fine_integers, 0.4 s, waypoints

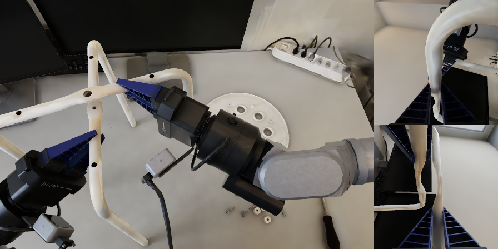R 419 118 467, 46 88 10, -14 -4 99, 18. L 342 165 436, 44 -83 35, 4 -36 -93, 18. Camera 151 28 838, 46 -3 -89, -7 -100 0
41916,11812,46686,3411,18243,19729,1815,34181,16462,43641,-5027,15698,-23262,1806

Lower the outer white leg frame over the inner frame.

41691,11852,46160,3404,18289,19709,0,34175,16438,43660,-5048,15717,-23236,0
